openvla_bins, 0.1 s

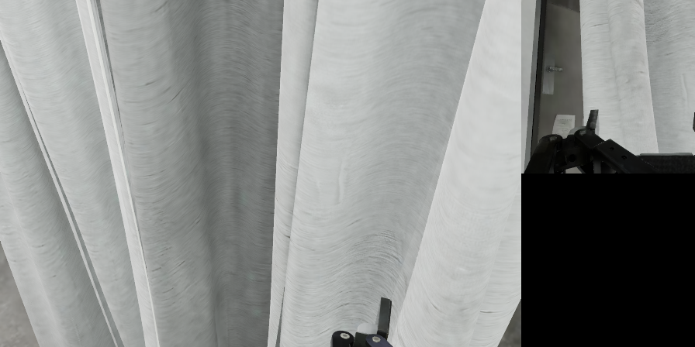R 123 97 397, 23 -36 90, -96 -21 17, 88. Camera 1814, 0 -63 -77

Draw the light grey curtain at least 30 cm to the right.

done
